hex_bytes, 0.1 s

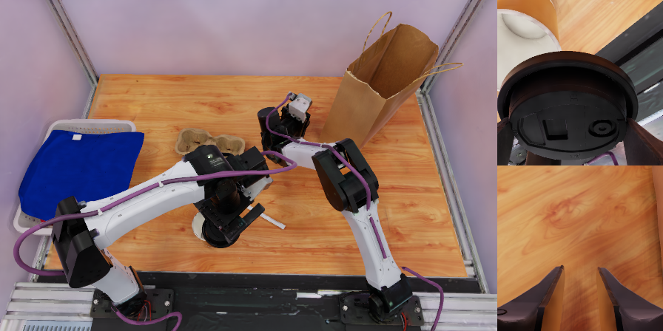R 171 909 709, 62 18 76, 78 0 -63, 25. L -66 788 310, 8 99 9, 70 0 -72, 72. Camera 959, 0 86 51, 100 0 0

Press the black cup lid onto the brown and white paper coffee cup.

7FB8008038038077F7B1C8008008008008008004C3
